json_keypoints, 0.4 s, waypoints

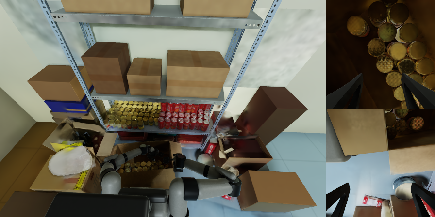R 300 -183 -10, 1 -1 -100, 100 0 1, 89. L 424 3 -169, -11 -26 -96, -93 36 0, 56. Camera -108 -69 1038, 70 1 -72, 4 -100 2
{"right": {"points": [299.0, -181.7, 110.3, 245.3, -183.4, -10.1, 354.5, -183.0, -9.3]}, "left": {"points": [436.6, 35.0, -53.7, 388.4, 17.1, -168.5, 459.0, -10.3, -168.9]}}

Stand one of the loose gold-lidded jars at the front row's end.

{"left": {"points": [442.0, 0.5, -143.3, 389.5, -19.4, -256.1, 459.0, -52.2, -256.5]}}
